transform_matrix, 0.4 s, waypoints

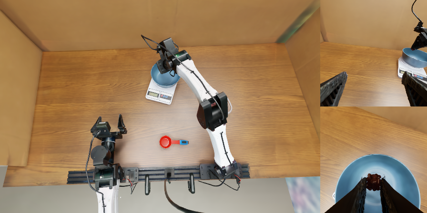R 539 4 138, 46 23 -85, 42 -91 -2, 20. L 245 256 185, 100 1 -9, 2 -99 10, 89. Camera 31 26 908, 34 0 -94, -4 -100 -2
right matrix: 0.779 0.422 0.464 0.539 0.352 -0.906 0.233 0.004 0.519 -0.018 -0.855 0.138; gripper: 0.020
left matrix: 0.088 0.021 0.996 0.245 0.099 -0.995 0.013 0.256 0.991 0.098 -0.090 0.185; gripper: 0.089

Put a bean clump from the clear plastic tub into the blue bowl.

right matrix: 0.801 0.417 0.430 0.539 0.367 -0.909 0.200 0.006 0.474 -0.002 -0.880 0.090; gripper: 0.008
left matrix: 0.088 0.021 0.996 0.245 0.099 -0.995 0.013 0.256 0.991 0.097 -0.089 0.185
